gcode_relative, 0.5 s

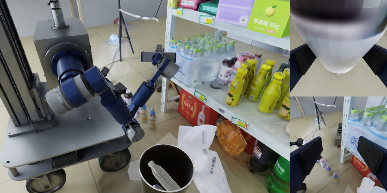R 447 8 594, 45 83 -33, 88 -48 1, 61. L 366 364 75, 51 -69 -51, -80 -60 0, 70. Camera 6 -865 998, 31 76 -56, 93 -38 0

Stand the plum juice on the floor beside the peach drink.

T1 G91 G1 X0.0 Y0.0 Z0.0 A0.0 B0.0 C0.0 S61.8
T2 G91 G1 X2.8 Y-4.6 Z-5.2 A-0.3 B-0.4 C-0.1 S86.0
